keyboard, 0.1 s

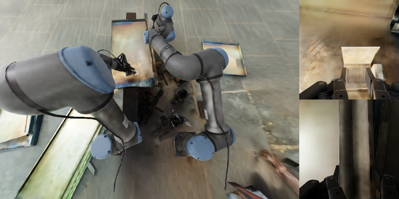R 3 667 832, -39 87 30, 92 37 11, 51. L -131 700 507, 66 72 22, 30 1 -95, 31. Camera 948, 1 94 33, 100 -1 0

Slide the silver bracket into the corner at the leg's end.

R> x40 L> d5 f3 w2
